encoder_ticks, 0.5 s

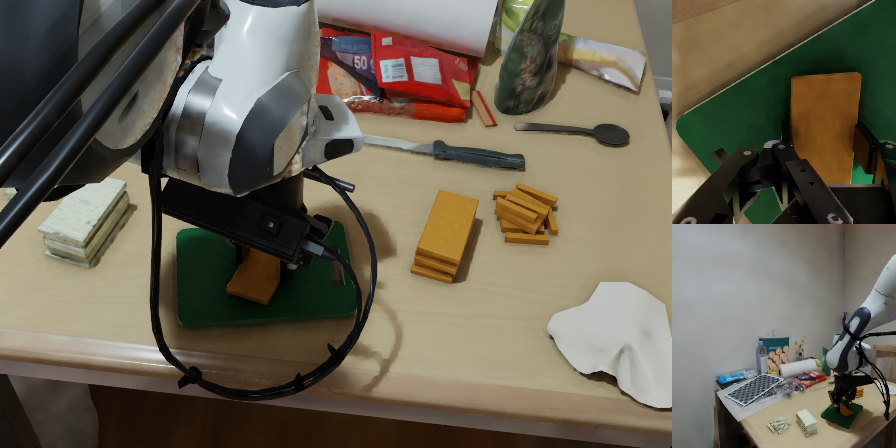R joints -8 35 -5 -115 6 149 2, 587 -135 23, 0 0 -100, 32 95 0, 47. Camera 22 -199 743, 66 -1 -75, 7 -99 8
1960,2444,1993,743,2113,3742,2074,47

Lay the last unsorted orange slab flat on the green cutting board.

1960,2444,1993,746,2113,3742,2074,82
